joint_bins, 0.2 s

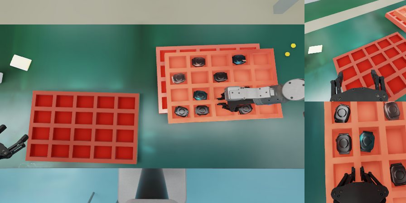R joints 32 60 -53 -77 11 -3 66, 372 -271 62, -2 54 -84, 100 5 0, 12. L joints 46 18 -60 -119 -13 28 -69, 251 436 198, 74 -30 -60, -38 -93 0, 72. Camera 293 -3 735, 11 0 -99, 1 -100 0

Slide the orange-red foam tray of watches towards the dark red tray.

125 132 128 123 129 128 125 0 128 128 128 128 128 128 128 255
